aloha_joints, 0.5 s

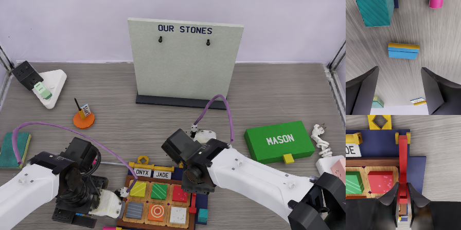R joints 43 108 75 -44 15 49, 279 -63 52, 32 -4 -94, -12 -99 0, 10. L joints -20 88 50 -51 3 81, 236 245 49, 0 -7 -100, -98 19 -1, 65. Camera -11 2 861, 54 -1 -84, -1 -100 1
[-0.352, 1.536, 0.880, -0.891, 0.057, 1.408, 0.75, 0.752, 1.888, 1.303, -0.771, 0.264, 0.856, 0.11]

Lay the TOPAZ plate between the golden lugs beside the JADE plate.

[-0.366, 1.543, 0.856, -0.870, 0.075, 1.428, 0.75, 0.752, 1.888, 1.303, -0.771, 0.265, 0.856, 0.00]
